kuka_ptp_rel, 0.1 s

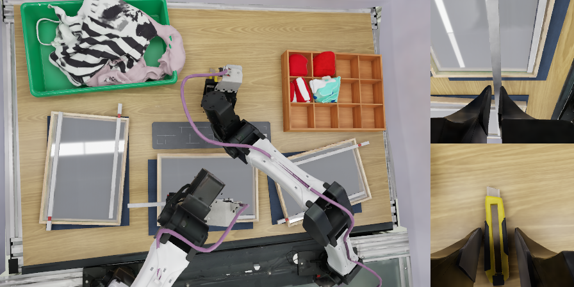R joints 41 143 109 -5 36 25, 523 40 19, 85 -2 -53, -3 -100 -1, 42. L joints -37 82 62 -62 8 53, 202 159 100, 1 -18 -98, -100 0 -1, 9. Camera 304 199 864, 7 -18 -98, -2 -98 18

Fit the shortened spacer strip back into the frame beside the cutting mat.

R: PTP_REL {A1 0.01, A2 -0.24, A3 0.70, A4 -1.27, A5 0.04, A6 -0.01}
R: GRIP(41.6)
L: GRIP(0.0)
